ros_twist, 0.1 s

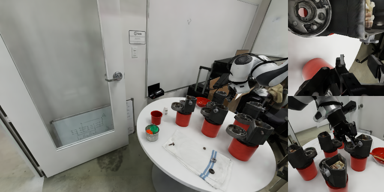R 547 -222 219, 8 -51 -86, 1 -86 51, 40. Camera 333 716 607, 71 -53 -46, -59 -81 2

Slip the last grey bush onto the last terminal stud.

twist: {linear: {x: -0.075, y: 0.118, z: 0.046}, angular: {x: 0.05, y: 0.35, z: 0.26}}
gripper: {position: 0.040}
